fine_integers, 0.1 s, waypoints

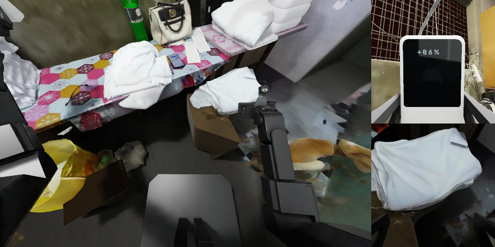R 568 -286 12, 84 -11 -53, -4 -99 14, 99. L 630 545 374, 83 -5 55, -6 -100 1, 68. Base. Camera 220 25 440, 49 1 -87, 0 -100 -1
56754,-28588,1220,26248,467,14376,9938,62980,54460,37421,14593,-315,27165,6784,0,0,0

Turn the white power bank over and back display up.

56833,-28531,1306,26254,460,14370,9935,65980,54472,29421,20320,-603,23308,4970,-3,-6,1
